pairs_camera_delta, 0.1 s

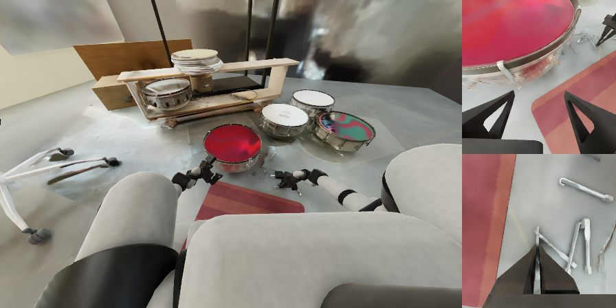R 310 203 803, -41 60 69, 11 -71 69, 4. L -86 101 748, 60 4 80, 66 54 -52, 89. Base. Camera 739, -1 -69 -73

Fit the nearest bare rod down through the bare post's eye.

R: position x=+0 y=+0 z=+0 rotation rx=-0.1 ry=+0.0 rz=+0.0 grip=-4 | L: position x=+0 y=+0 z=+0 grip=-1 | base forward=+0 left=+0 turn_left=+0.0
